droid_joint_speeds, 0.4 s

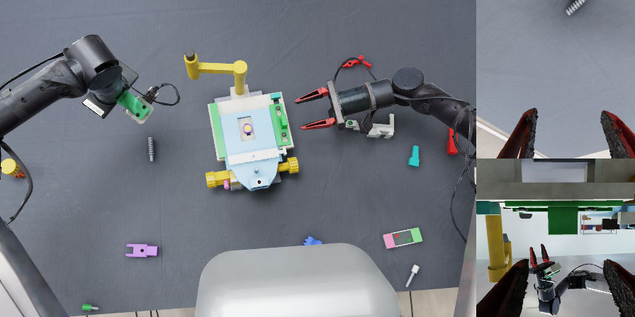R joints 18 145 -115 72 -60 75, 500 -138 149, -8 96 -25, -100 -8 2, 55. L joints -43 145 -88 12 90 73, 543 267 229, 18 13 -98, -74 67 -5, 51. Camera 169 47 1035, 26 -3 -97, -10 -99 0

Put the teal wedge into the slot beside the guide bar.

[0.01, -0.01, 0.03, 0.00, 0.01, 0.02, 0.44, 0.00, 0.00, 0.00, 0.00, 0.00, 0.00, 0.50]
